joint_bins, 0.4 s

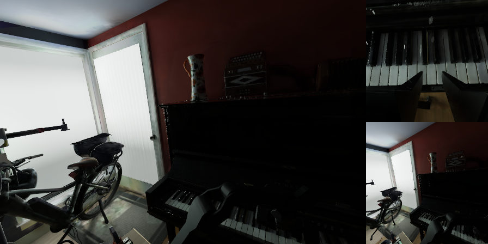R joints -35 133 113 -49 -20 -39, 468 -258 61, 47 9 -88, 14 -99 -3, 30. Camera -120 -323 630, 73 66 -20, 65 -75 -10

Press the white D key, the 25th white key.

118 109 149 86 124 119 255
